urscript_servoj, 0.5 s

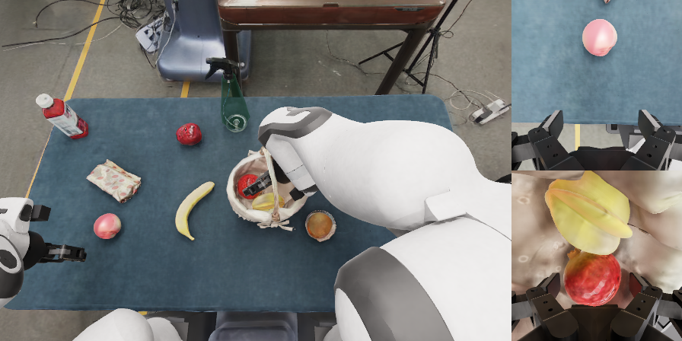R joints 24 14 -5 -139 70 137 50, 423 -4 82, -9 63 -77, -67 54 51, 80. L joints 44 -48 -4 -175 -5 127 -3, 201 424 194, 1 0 -100, 4 -100 0, 85. Camera 138 -35 852, 39 4 -92, 2 -100 -3
servoj([0.4154, 0.2416, -0.0869, -2.4343, 1.2151, 2.3973, 0.8709]) # right
rq_move(16) # right
servoj([0.7732, -0.8434, -0.0739, -3.0475, -0.0797, 2.2095, -0.0540]) # left
rq_move(0) # left

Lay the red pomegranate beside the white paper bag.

servoj([0.4278, 0.2941, -0.0874, -2.3831, 1.1458, 2.3729, 1.0293]) # right
servoj([0.7808, -0.8682, -0.0858, -3.0329, -0.0785, 2.1606, -0.0770]) # left
